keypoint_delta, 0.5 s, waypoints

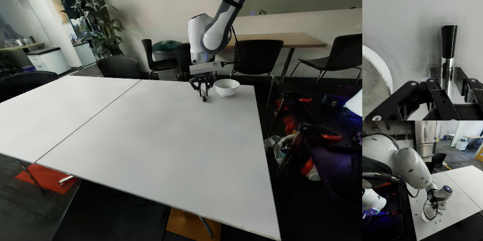R 95 370 710, 9 100 -3, -100 9 0, 30. Camera 391, -4 61 79, 100 7 0

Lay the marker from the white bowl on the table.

R497504501503499504494500504
